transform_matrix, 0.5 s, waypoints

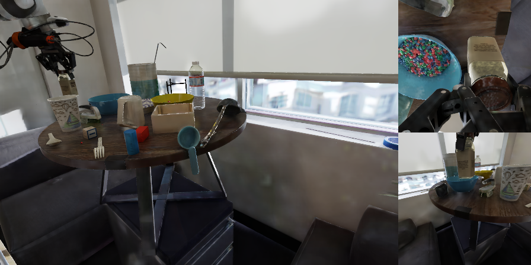R 459 314 169, 28 16 -95, -52 85 -1, 44. Camera 70 -610 241, 75 55 -37, 58 -81 -5
matrix: -0.807 -0.522 0.276 0.459 -0.497 0.853 0.162 0.314 -0.320 -0.007 -0.947 0.169; gripper: 0.044

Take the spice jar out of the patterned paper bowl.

matrix: -0.805 -0.518 0.288 0.456 -0.487 0.855 0.177 0.313 -0.338 0.002 -0.941 0.106; gripper: 0.004
